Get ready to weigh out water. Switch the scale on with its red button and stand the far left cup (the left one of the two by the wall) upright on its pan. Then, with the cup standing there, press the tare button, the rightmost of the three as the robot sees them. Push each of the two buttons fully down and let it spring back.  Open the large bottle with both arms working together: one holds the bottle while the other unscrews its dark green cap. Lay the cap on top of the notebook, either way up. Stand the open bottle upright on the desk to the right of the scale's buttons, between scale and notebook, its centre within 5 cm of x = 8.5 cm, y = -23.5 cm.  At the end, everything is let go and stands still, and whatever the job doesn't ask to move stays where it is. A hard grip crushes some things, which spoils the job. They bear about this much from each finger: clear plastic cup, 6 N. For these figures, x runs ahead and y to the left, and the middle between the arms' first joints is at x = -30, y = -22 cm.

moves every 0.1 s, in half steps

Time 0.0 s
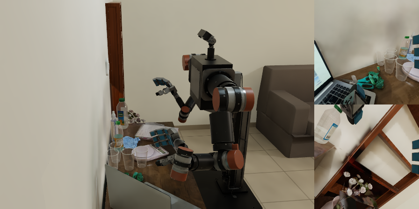C520 R498679818409540490512502401142e582692830 L497686577408537489477471593144e569684556

L502504516502500498500
L503508530503498494500
L505514567505496488500e526518519
L508520597508496485500e533526534
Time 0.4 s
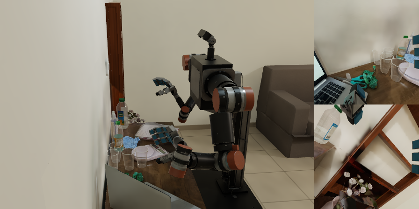C520 R498679818409540490512502401142e582692830 L497688587411544488473470591144e572687560

L516526612510498483500
L513524620510496483500
L513526626510494481500
L513526628512496481500
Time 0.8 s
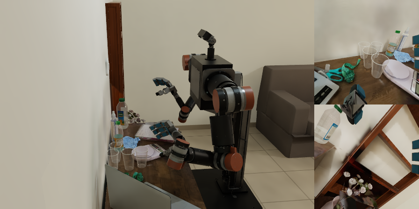C520 R498679818409540490512502401142e582692830 L500694613419557489465468588144e576693576

L512526630512496481500
L512526630510494479500
L514524630512496479500
L514524630512496481500
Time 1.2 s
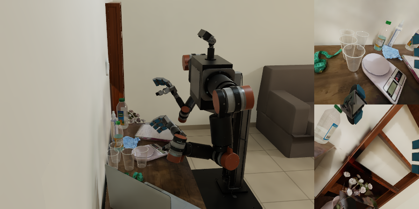C520 R498679818409540490512502401142e582692830 L503700641429570491457467584144e580696595

L513526628512494481500
L513526628512494479500
L508532613510496481500
L501538601508498485500
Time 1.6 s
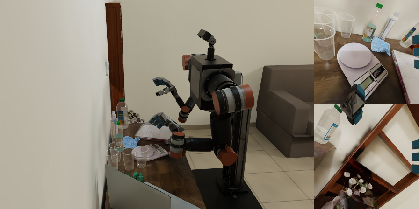C520 R498679818409540490512502401142e582692830 L504707666439579493449467579144e585694612

L493542584507498489500e504494519
L489544569507498491500e496498498
L493534544503500492500
L497520526
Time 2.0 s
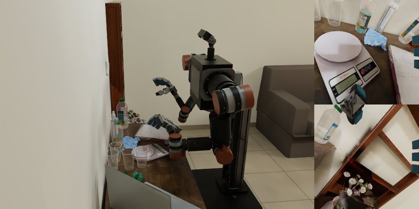C520 R498679818409540490512502401142e582692830 L502714678445583496446468578144e585693614

L497510512
L500502504e497502486
Le498504484
hold
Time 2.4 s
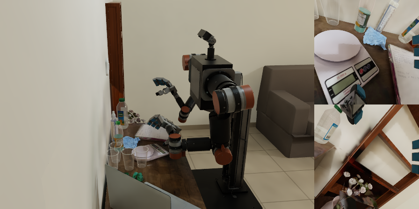C520 R498679818409540490512502401142e582692830 L502715679445583496446468578144e584693613

hold
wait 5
L484502502
L469504507
L451504511
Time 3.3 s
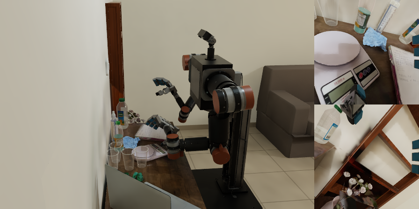C520 R498679818409540490512502401142e582692830 L497716680445583496446468578144e580692614

L438508514e437490487
L453512511e452494479
L475518505
L490514501
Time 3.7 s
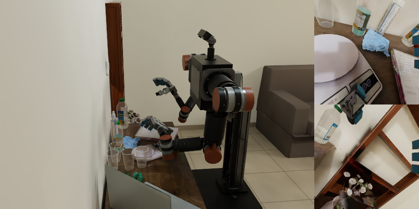C520 R498679818409540490512502401142e582692830 L490719682445583496446468578144e572691612

L498510500
L500508500
L500506500e496502479
Le496502479
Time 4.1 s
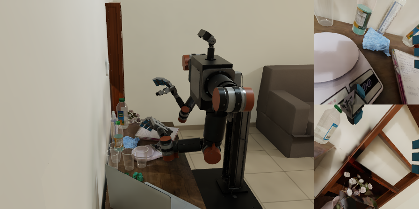C520 R498679818409540490512502401142e582692830 L489720682445583496446468577144e571691610

hold
hold
hold
L498486496500492496488
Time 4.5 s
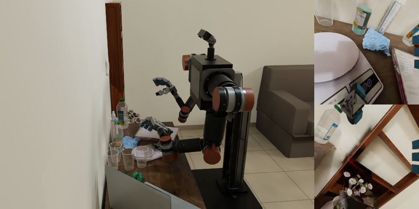C520 R498679818409540490512502401142e582692830 L489720682446584495444468577138e572691610

L495470491501484492488
L488442479505468486476
L481418468508454481478
L467424446512448485480e533508493
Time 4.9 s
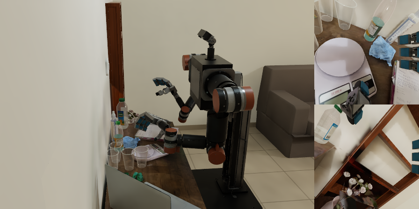C520 R498679818409540490512502401142e582692830 L487709678458590487426473561100e577692612

L453434427515444492487e530508487
L447454414515446496482
L440466405516446500493
L440472403518446500485
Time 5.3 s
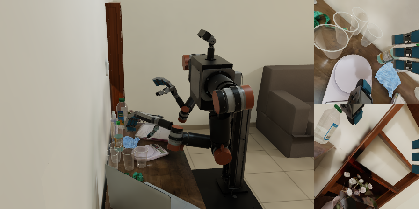C520 R498679818409540490512502401142e582692830 L473696657468593483406471517074e583693614

L440472405520446498491e509500509
L438470405520444498487e497496512
L436468403518444500490
L443476414522442498488
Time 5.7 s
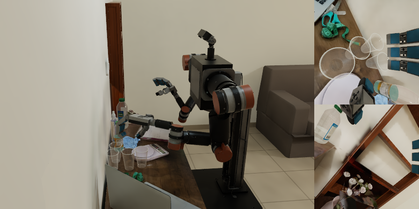C520 R498679818409540490512502401142e582692830 L460690636476596486408473471051e583691621

L448484424526440497495
L458498443529442495490e482472552
L466504458531442495495e475480528
L470506463530442497500
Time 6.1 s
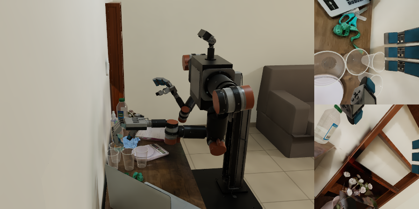C520 R498679818409540490512502401142e582692830 L451690623483599498432487428038e577685630

L469510469535442496500
L466506462533440495493
L464504464532440497493
L466502464528444497500
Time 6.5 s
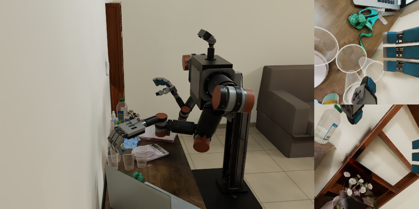C520 R498679818409540490512502401142e582692830 L444693615483597516471511405031e561679629

L468502464526446497500
L476498477518464498500
L483494486510480499500
L493500493506490501500
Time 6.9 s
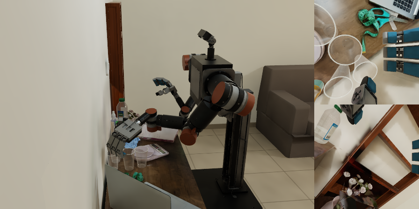C520 R498679818409540490512502401142e582692830 L440693610480595524495523403031e546671627

hold
hold
hold
L494514499504498500500
L490526499508494501500
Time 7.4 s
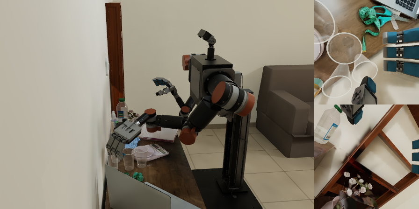C520 R498679818409540490512502401142e582692830 L439696610479594526496526403031e545669627

L483550494512488499500
L477570493516486500500e458468481
L485568494512492499500e466476478
L491558493504496500500
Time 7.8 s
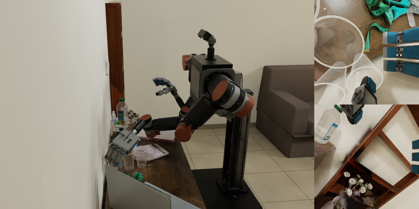C520 R498679818409540490512502401142e582692830 L435709609476591533503535406031e539665624

L496548496
L501534494
L501520494498500498473
L501510494498500498473
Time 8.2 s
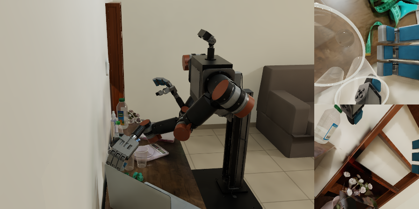C520 R498679818409540490512502401142e582692830 L435716608477591533504535406001e537664623

L500504498500500500505
L500502500500500500505
hold
hold
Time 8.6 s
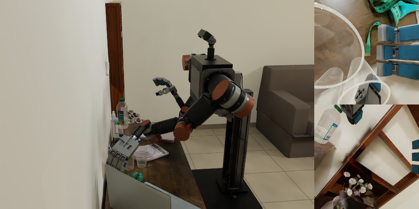C520 R498679818409540490512502401142e582692830 L435716608477592533504535406001e537664623

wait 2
L500484498
L500470498
L498440498502502502500
L498412496502504502500
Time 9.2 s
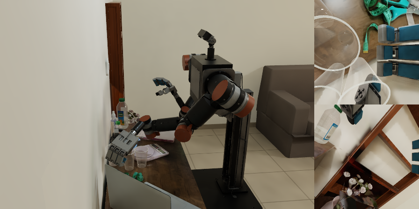C520 R498679818409540490512502401142e582692830 L435706607477592533503535406001e539666623

L498396496502508502500
L496390500500510502500e492500483
L501400512500522502500e497510470
L506406523500536502500
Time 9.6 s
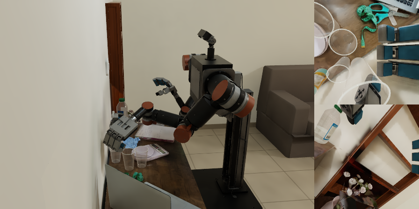C520 R498679818409540490512502401142e582692830 L435686608481592535493534406001e539667620

L526442543502548502500
L540468563502558502500
L552490578502564500500e538552444
L559498589502568500500e532546429
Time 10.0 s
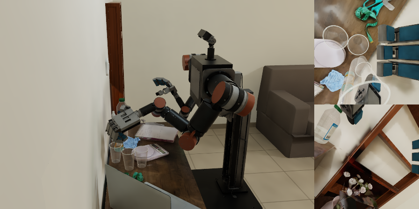C520 R498679818409540490512502401142e582692830 L445678624501591541450535421001e547677612

L563500591500570502500
L563500591502568502500
L559512587500560500500
L556518580500554502500
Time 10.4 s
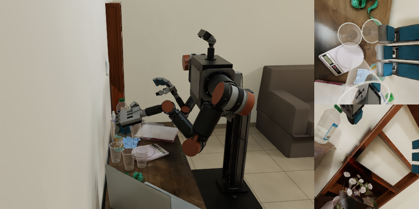C520 R498679818409540490512502401142e582692830 L458679643519591536418535455001e551682599

L546544561498540502500
L534568542498526502500
L527584531498518502500e531514439
L522590520494512503500
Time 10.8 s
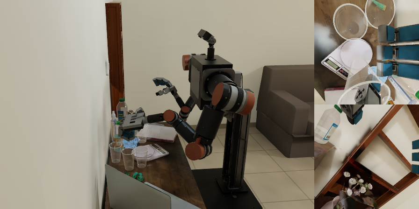C520 R498679818409540490512502401142e582692830 L465693653523592531410532471002e557685588

L517564514496506502500
L511540509498504500500e510502479
L504518504e499496476
L500506498
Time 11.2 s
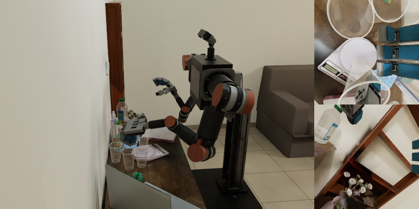C520 R498679818409540490512502401142e582692830 L467701654523593529409532473002e560687586

hold
hold
L498510498
L496520498502500500500
L496530498
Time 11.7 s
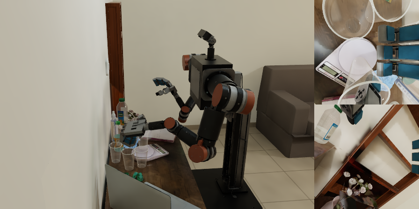C520 R498679818409540490512502401142e582692830 L466703654523593529409531473002e561687586

L498534498502500498500e502498480
L502524498e495494471
L503514494
L502504498500500500517
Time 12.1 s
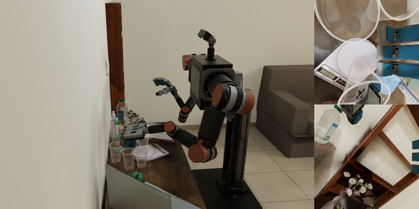C520 R498679818409540490512502401142e582692830 L466708654524592530409532473006e561687582

L502502498500500500517
L502500500500500500508e494494485
Le494494485
hold
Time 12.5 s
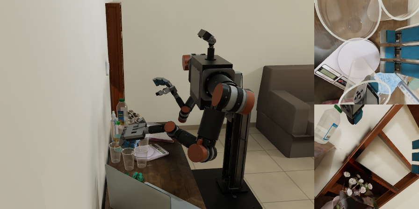C520 R498679818409540490512502401142e582692830 L467708654524592530409532473016e561686581

hold
hold
hold
hold
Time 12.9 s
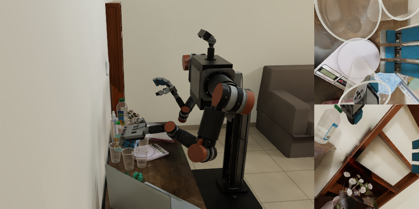C520 R498679818409540490512502401142e582692830 L467708654524592531409532473016e561686581

hold
hold
L500490500
L500480500
R491498491502498496494 L500454500
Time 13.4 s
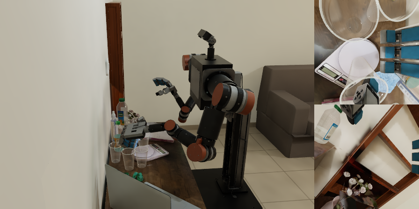C520 R497679818409540490512503401139e583692830 L467704654524592530409533473016e559685579

R484494484503496492494e522500482 L502432500498502502500e453464467
R465486466506490485500e518500480 L515430508493510511511e458460455
R452486455509488475500 L527436511486518521511
R440478441509484471488 L545450515481528528523
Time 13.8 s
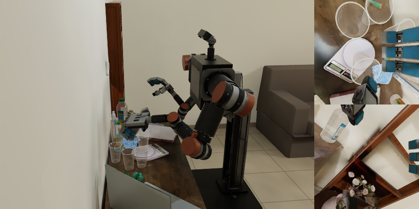C520 R489677809418555486520506402129e583693827 L471690656516596521404521481030e552678572

R433474435509482469488 L558460520476536536519
R433472433509480469500 L558476526474540537527e494468445
R435472435509482471500 L553484530474542537520e489464449
R433472435509482471488 L536508540472546539530
